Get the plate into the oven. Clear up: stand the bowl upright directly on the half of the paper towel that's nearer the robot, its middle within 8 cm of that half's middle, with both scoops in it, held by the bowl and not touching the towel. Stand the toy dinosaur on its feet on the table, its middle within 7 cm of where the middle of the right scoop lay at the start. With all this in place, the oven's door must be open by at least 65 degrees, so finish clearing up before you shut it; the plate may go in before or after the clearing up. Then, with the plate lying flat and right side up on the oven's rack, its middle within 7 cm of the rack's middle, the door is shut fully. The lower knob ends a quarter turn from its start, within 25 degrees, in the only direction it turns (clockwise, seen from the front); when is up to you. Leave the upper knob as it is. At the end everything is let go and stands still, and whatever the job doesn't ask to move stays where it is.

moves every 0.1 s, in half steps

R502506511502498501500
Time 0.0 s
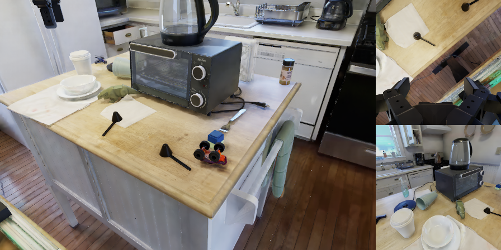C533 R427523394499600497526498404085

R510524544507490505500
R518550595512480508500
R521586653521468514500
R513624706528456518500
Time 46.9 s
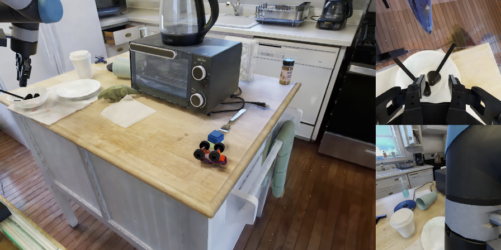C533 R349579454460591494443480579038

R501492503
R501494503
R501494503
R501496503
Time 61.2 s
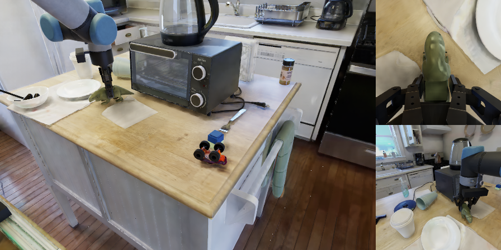C533 R427592454500600500463500593038

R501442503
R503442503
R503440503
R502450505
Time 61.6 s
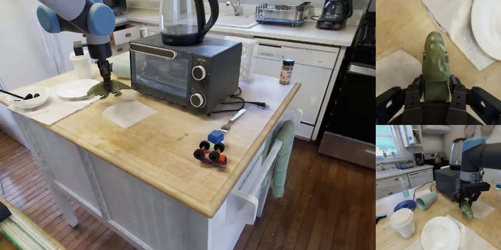C533 R427586454500600500463500593038

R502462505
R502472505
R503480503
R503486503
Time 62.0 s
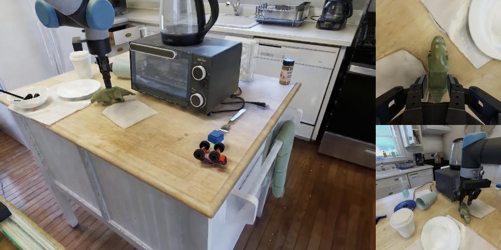C533 R427583454500600500463500593030

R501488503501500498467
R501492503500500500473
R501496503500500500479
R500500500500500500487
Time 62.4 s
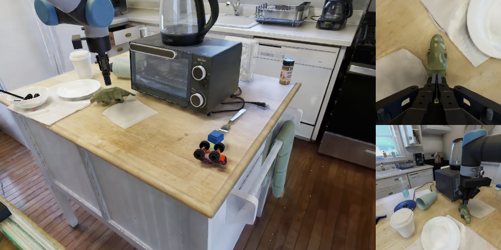C533 R427582454500600500463500593001

R500500500
hold
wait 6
R498502499500500500540
R498502499500500500540
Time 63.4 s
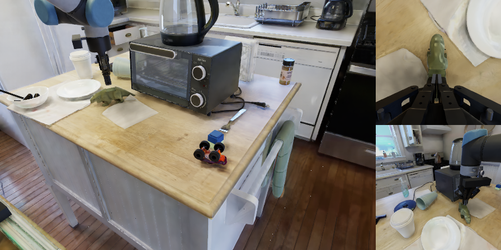C533 R427582454500600501463500593001

R500502500500500500540
R500500500500500500540
R500500500500500500540
R500500500500500500532
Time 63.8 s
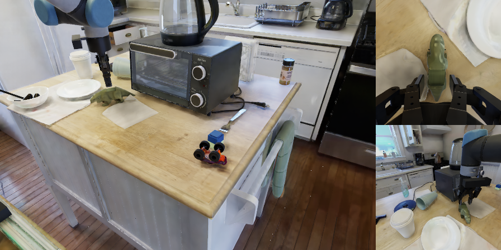C533 R427582454501600501463500593041

R500500500500500500519
R500500500500500500519
R500500500500500500509
hold
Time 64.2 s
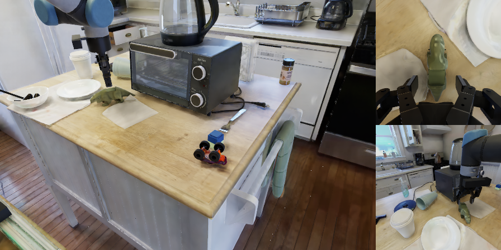C533 R427582454501600501463500593059

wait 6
R500512500
R502524501
R503536499
R504544499
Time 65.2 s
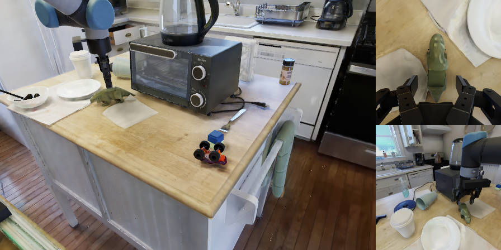C533 R427584455501600501463499593060

R504546499
R504540499
R504538499
R504536499497502501500
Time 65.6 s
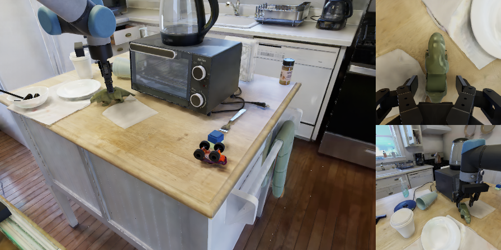C533 R427588455501600501463499593060

R505534498
R505534498
R505532498
R505530498
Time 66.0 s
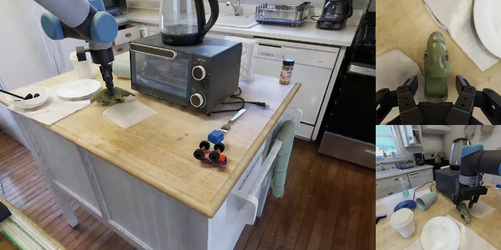C533 R428592455500600500464500593060

R505526498
R505524498
R505522498
R505520498
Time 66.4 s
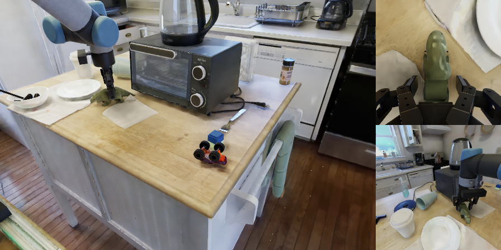C533 R428595455500600500464500593060

R505520498
R504518499
R504514499
R503510499
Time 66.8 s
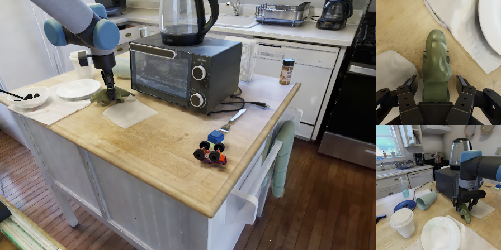C533 R428596455500600500464500593060

R503508497
R503506497
R503504497
hold
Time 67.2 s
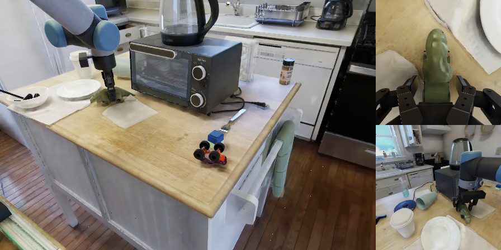C533 R428597455500600500464500593060

R503500499500502500460
R500500500500500500460
R500500500500500500460
hold
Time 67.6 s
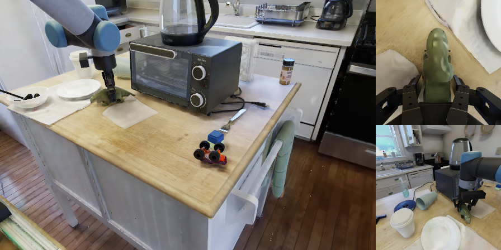C533 R428597455500600500464500593043

R500498500500500500460
R500500500500500500462
R500500500500500500462
R500500500500500500462
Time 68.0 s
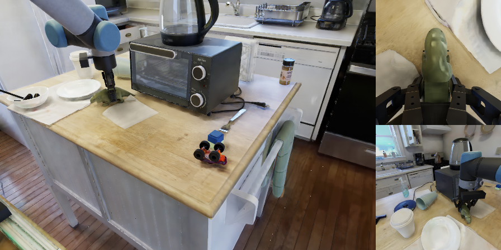C533 R428597455500600500464500593038

hold
R500500500
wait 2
R500488500
R500476500
R500476500
R499476502
R501482503
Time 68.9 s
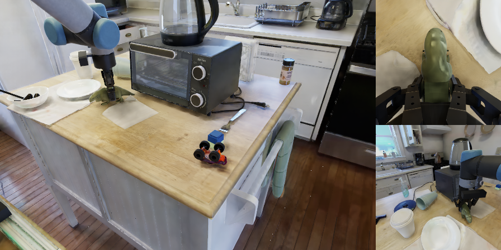C533 R428596454500600499464501593038

R501486504
R502488505
R502490505
R502492505
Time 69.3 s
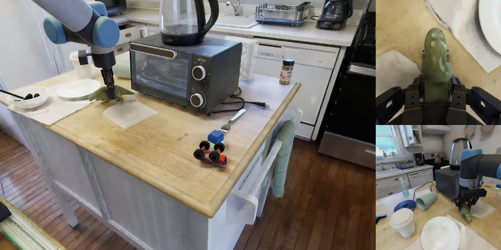C533 R428595454500600499464500593038

R501494504
R501496503
hold
hold
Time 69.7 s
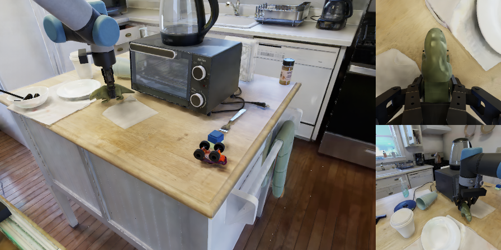C533 R429594455500600500464500593038

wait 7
R501494492
R505484485
R508474477
R511468474
R512464470
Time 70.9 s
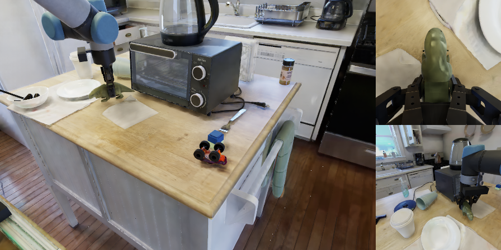C533 R429591453500600500464500593038

R513462469
R513462469
R515462469
R512468472
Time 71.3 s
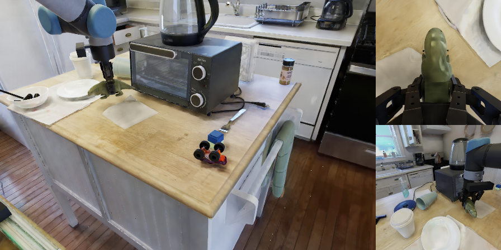C533 R430587450500600500464500593038

R509478480
R506486487
R505492491
R502496494
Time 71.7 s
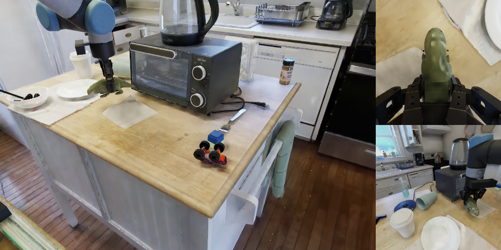C533 R431585448500600500464500593038

R501498496
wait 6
R513500492500506500490
R548500470500522500490
R598500437500544500490
R652500392500572500490
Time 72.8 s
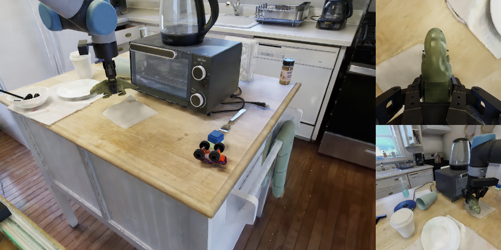C533 R437585444500600500472500596038

R697498342501598498490
R663498364501584498490
R679498325501600498490
R683500290501612498490
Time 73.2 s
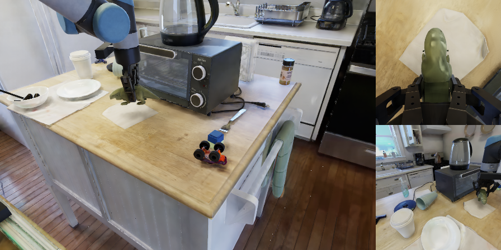C533 R458584426500600500509500600038

R645500326500592500490
R647500290500604500490
R637500268500610500490
R603500311500588500490
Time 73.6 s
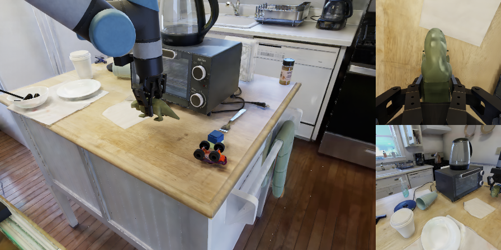C533 R477584401500600499550501586038

R596500296501594498490
R578500300501592498490
R564500308501586498490
R548500343501572498490
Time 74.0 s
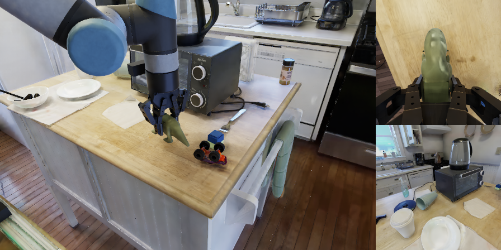C533 R486584380500600499576500565038

R529500392500548500490
R518500436500530500490
R509500469500516500490
R505500487500508500490
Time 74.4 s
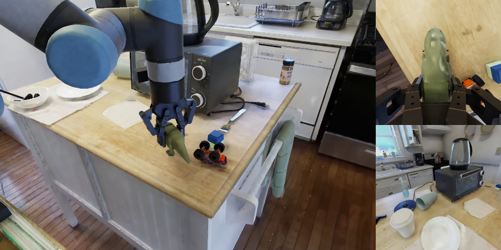C533 R490584367500600499588500548038

R502500494
hold
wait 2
R500514500
R499524502
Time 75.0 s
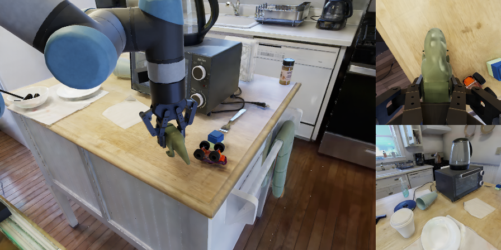C533 R490585366500600499588500547038

R499536502
R499544502
R499550502
R499552502
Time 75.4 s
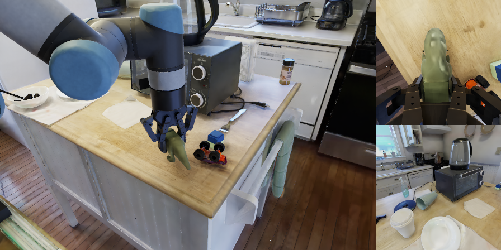C533 R490589366501600499588500547038

R499554502
R499552502
R499542502
R499530502
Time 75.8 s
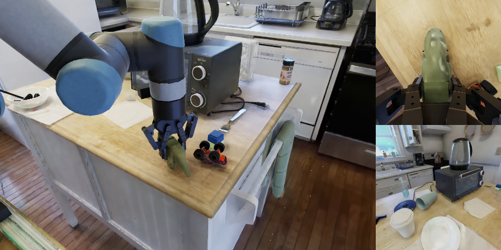C533 R490595366501600499588500547038

R499518502
R497512501500498500522
R497508501500498500522
R497506501500498500522
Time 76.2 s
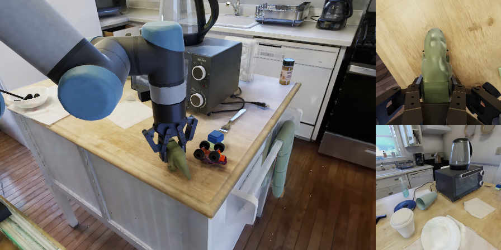C533 R490596366501600499588500547039

R499502502500500500522
R500500500500500500519
hold
hold
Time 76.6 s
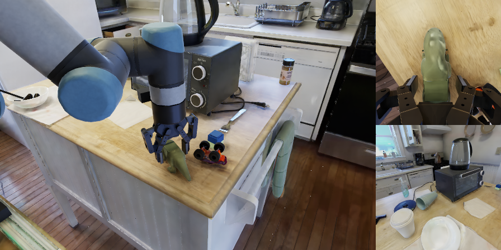C533 R490597366500600499588500547059

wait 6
R502486501
R502474501
R502464501
R502456501
R502452501
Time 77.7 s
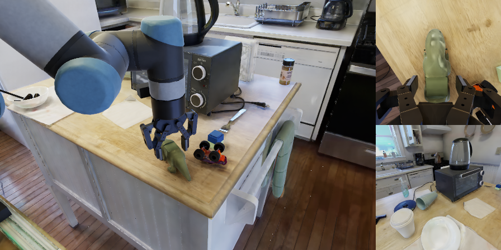C533 R490594366500600499588500547059

R502450501
R502450501
R502450501
R502458501
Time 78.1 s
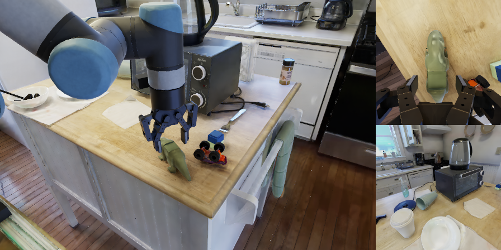C533 R490587366500600499588500547059

R502470501
R502480501
R502488501
R502494501
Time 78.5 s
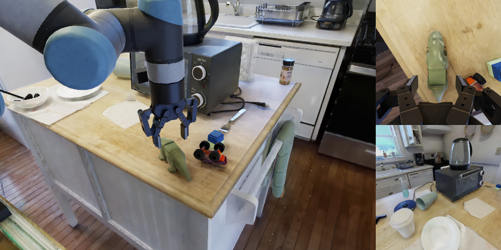C533 R490585366500600499588500547059

hold
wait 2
R503486533503494492500
R503462596506482477500
R500450629509476469500
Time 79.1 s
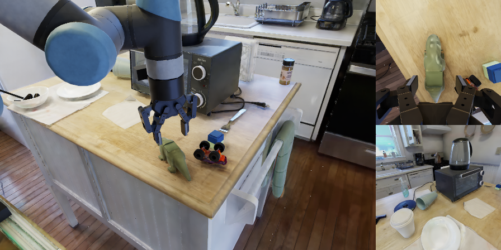C533 R490583370504600500587497549059

R500456616507480473500
R497468583507486481500
R496482549504492489500
R496492524502496494500
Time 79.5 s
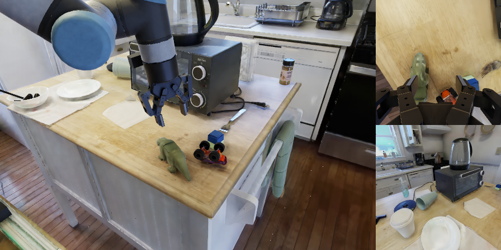C533 R490578382513599503582487555059

R496498511
R496502505
R496504501
R498504499
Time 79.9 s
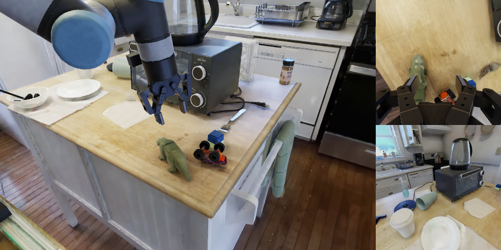C533 R490578383514599504582486556059

hold
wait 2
R499488527503496497500
R488452602512486483500
R462400701526472467500
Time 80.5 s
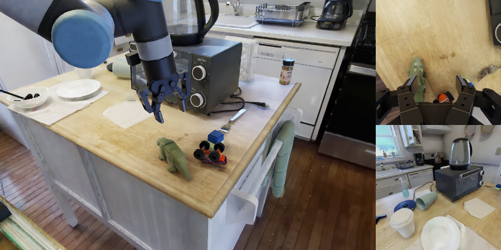C533 R490577385515599504581485556059

R464404689526472469500
R425358760538462458500
R434386702532470469500
R388352743542462466500
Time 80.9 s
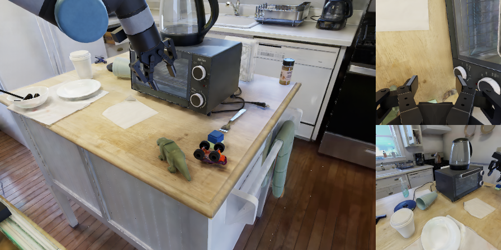C533 R483563414529593521568464564059

R407382684532470475500
R376366698539466473500
R403398644528474480500
R407406627527476484500
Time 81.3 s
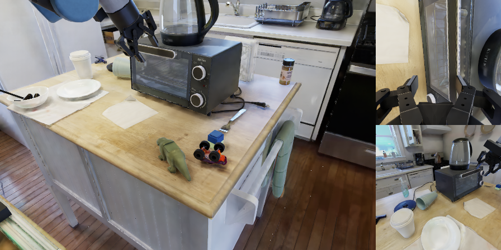C533 R471550434534587536557450566059

R435434583518484489500
R458454553513490494500
R477472530508494496500
R490482516
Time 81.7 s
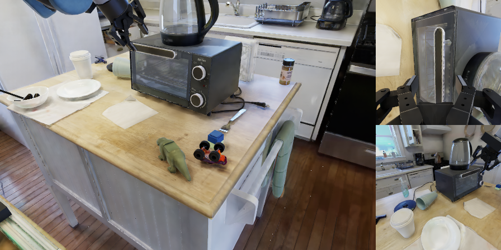C533 R463543444535582545550443565059

R497488509
R500490506
R501492504
R501494503
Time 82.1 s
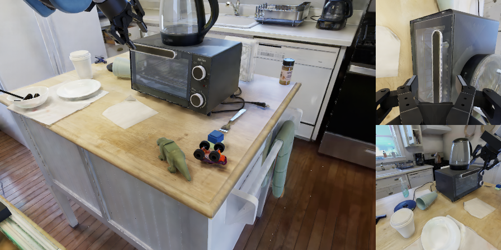C533 R463542445535582546549443565059

hold
hold
hold
hold
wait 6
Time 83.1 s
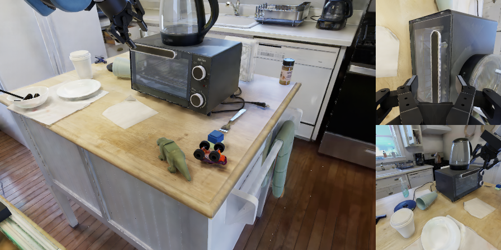C533 R463542445535582546549442565059

R503512503500500500468
R507522509500500500468
R512532515500500500468
R512540519
